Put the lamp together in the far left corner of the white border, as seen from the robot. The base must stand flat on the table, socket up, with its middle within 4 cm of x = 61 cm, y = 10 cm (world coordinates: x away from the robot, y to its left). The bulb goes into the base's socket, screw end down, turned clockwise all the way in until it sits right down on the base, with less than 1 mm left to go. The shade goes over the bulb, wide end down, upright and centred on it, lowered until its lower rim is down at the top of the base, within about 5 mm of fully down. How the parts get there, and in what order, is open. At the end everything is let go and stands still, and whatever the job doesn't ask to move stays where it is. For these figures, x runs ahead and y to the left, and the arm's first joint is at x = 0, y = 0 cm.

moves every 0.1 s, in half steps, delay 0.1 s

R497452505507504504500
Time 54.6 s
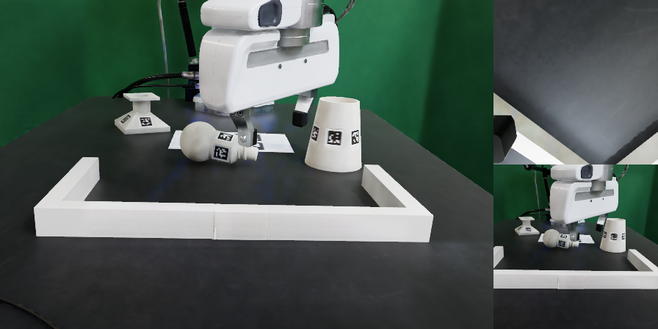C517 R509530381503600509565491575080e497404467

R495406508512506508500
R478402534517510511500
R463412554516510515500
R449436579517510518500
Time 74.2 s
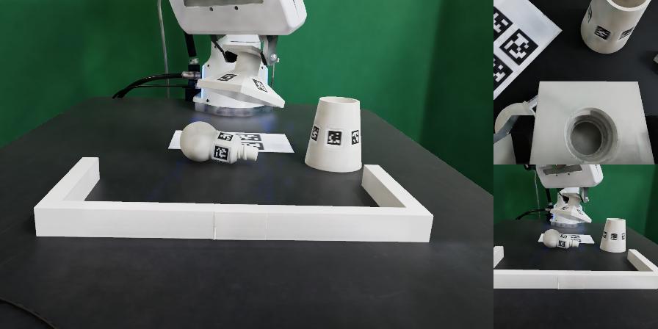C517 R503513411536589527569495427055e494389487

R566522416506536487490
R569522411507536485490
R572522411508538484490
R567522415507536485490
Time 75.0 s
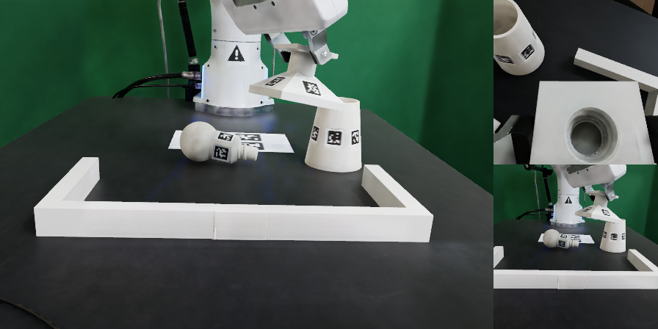C517 R520510391554583515538492408055e496395478

R554570430514542478490
R543598444515544476490
R533618457518542476490
R522614466516536479490
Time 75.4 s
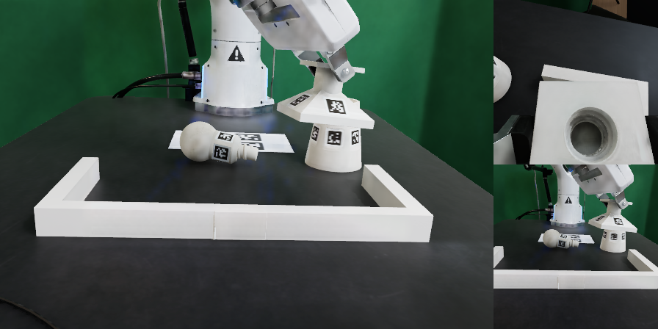C517 R526515385563577508520495402055e496400472

R519602467513526484490
R521588464506516490490
R522562466503510492490
R526556467500508493490
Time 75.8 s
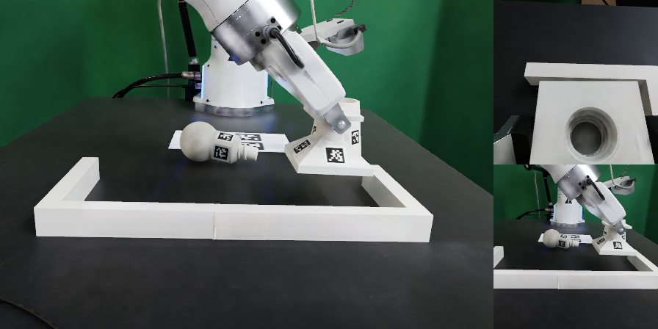C517 R527527383568573506509500400055e496406464

R527554470500506493490
R526556471499506494490
R522552474499506494490
R521552475499506494490
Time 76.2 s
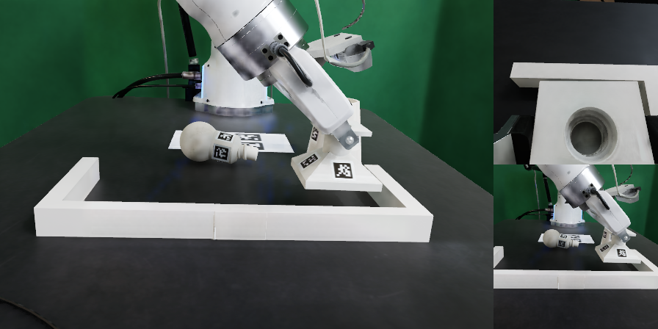C517 R529530381568573506509500400055e496409462

R520550477499506494490
R520550477499506494490
R521552478499506494490
R521552478499504494490
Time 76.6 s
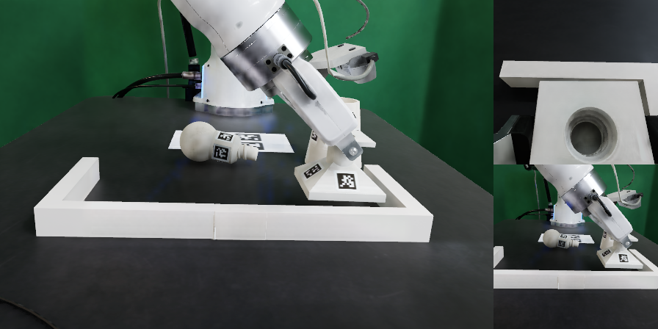C517 R530532380568573505508500400055e496411460

R521552478499504494490
R520546480499504494490
R518542483499504494490
R515538484499504494490
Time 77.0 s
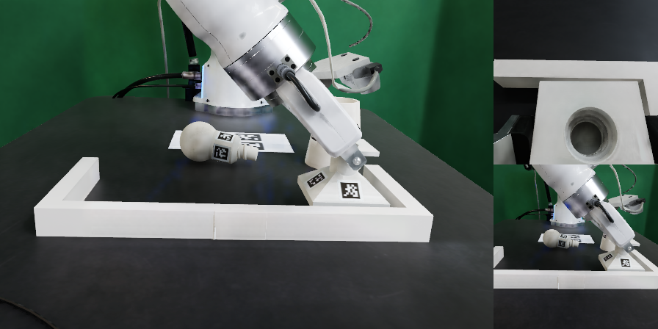C517 R531535379568573506508500400055e496413459

R514536485499504494490
R515534488499504494490
R515534488499504494490
R511534490
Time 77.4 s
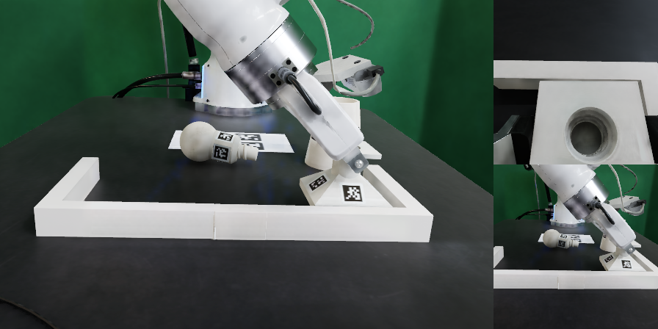C517 R532535378569572505507500400055e496414458

R507526493
R503516495
R500502496
hold
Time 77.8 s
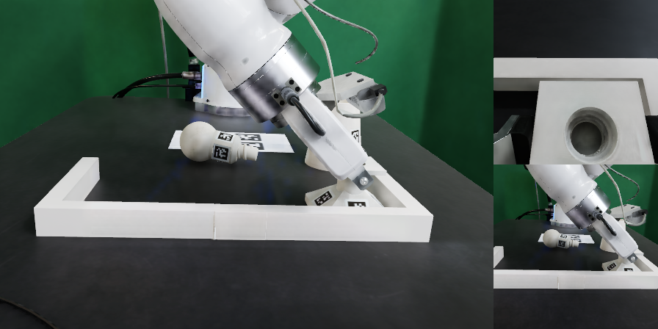C517 R533539376570571504506499400055e496417456

hold
R498500503
R498500503
R498500503
R498500503502500501526
R498500503502500501526
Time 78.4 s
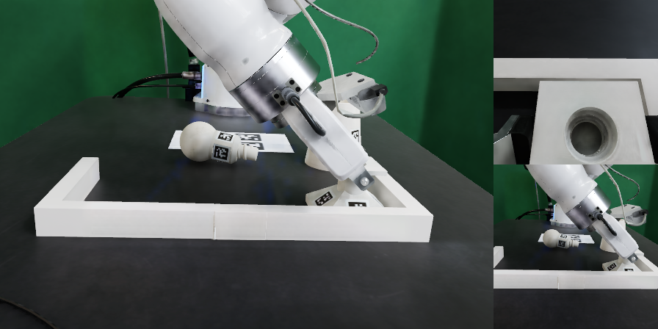C517 R533539376570571504506499400057e496417455

R498500503502500501521
hold
R499496502
R499496502
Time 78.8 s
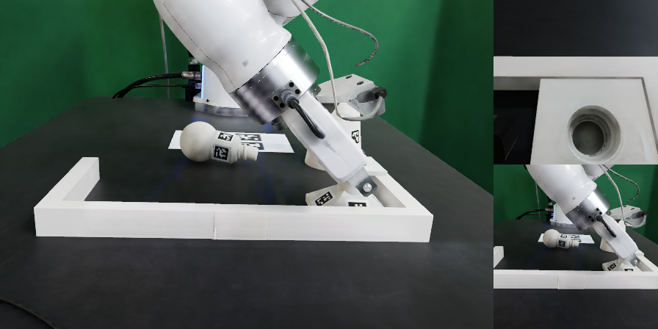C517 R533540376570571504506499400079e496417456

R499496502
R499448502
R499402502500502500500
R489362510500506500500
R478336526502508501500
R456376557503508502500
R435424582505506503500
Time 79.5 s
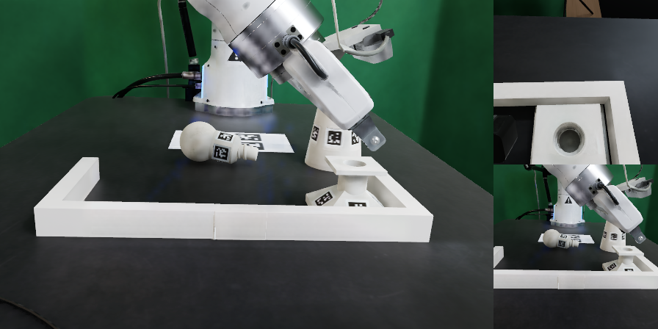C517 R532524374571570499502497400079e496410461

R423470598507506504500
R440494583506502502500
R441502576504502500500
R442502572
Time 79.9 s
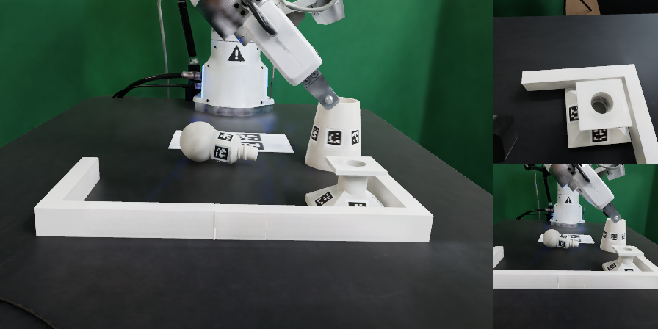C517 R522520383570572498498499400079e493401469

R437500576501502498500
R450492563
R448488566499504497500
R447486568498504496500
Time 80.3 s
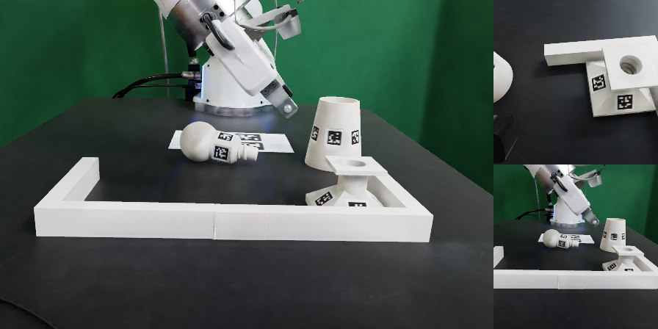C517 R513523391569572498496501400079e491400472

R440488575498506496500
R453486562498504496500
R452486564499506494500
R449486565497506493500
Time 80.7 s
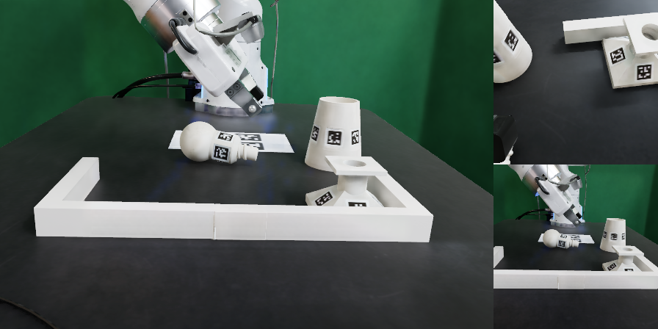C517 R504525399569573497494501400079e488398475

R442490572496506495500
R455486559496506495500
R452486560496506495500
R451486561496506495500
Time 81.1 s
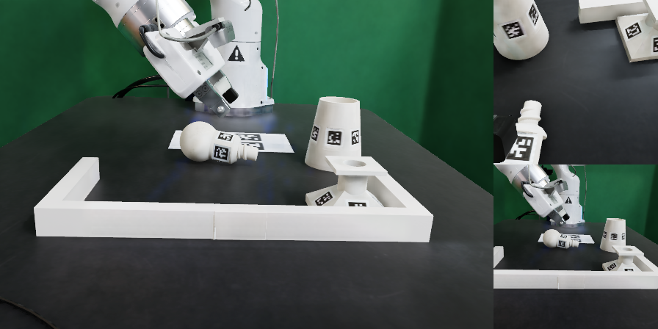C517 R495527407569572495492501400079e485396477

R446488565496506495500
R456486557497506493500
R461484553499504494500
R468484546498504496500
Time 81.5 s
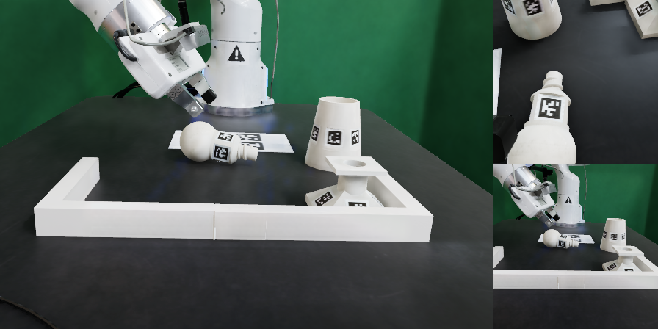C517 R487529414569572493488501401079e483395479

R473482542
R477482540
R482480536
R486480534498500496500
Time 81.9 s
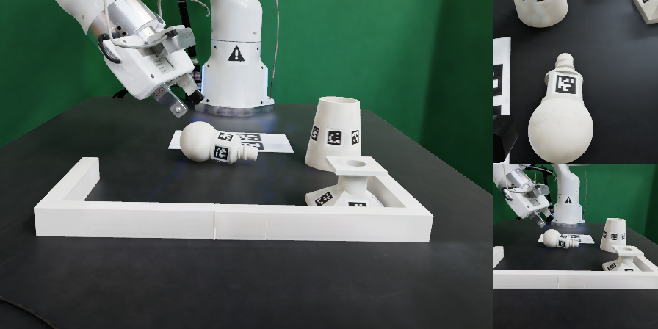C517 R482530418569572491486501401079e481395480

R488478530
R488478530
R489478528
R489478528
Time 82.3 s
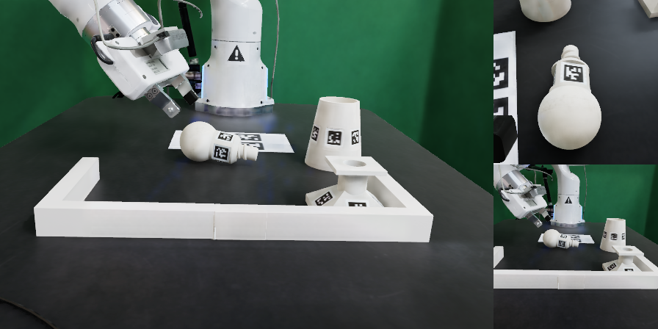C517 R479531421569571490485501401079e480395480

R493478526
R495476523
R499476521
R501476517
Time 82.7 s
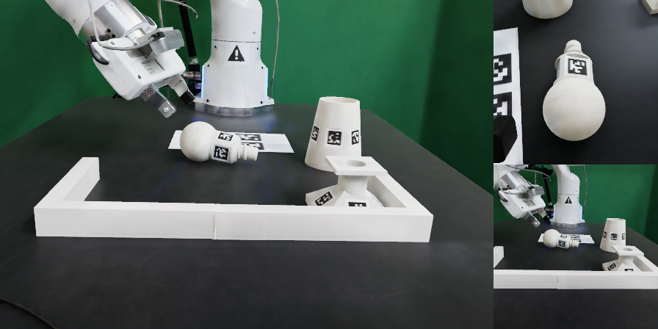C517 R478531422569571489484501401079e479395480

R503476518
R501476517
R500478514
R500484512
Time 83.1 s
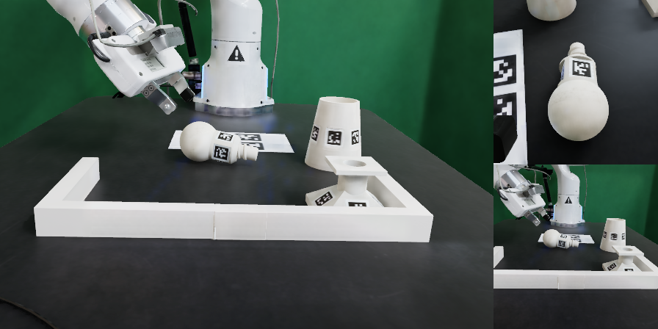C517 R478530423570571490486501401079e480394481

R500490507
hold
hold
R499506497
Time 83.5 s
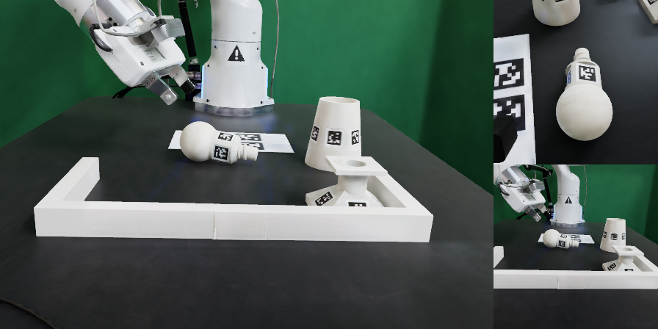C517 R478527424570570490486500401079e480393484

R500506496
R500506496
R500506496
R500506496
R500506496
R500506496
R500506496
R500506496
R500506496
R500506496
R500506496
R500504496
R500504496
hold
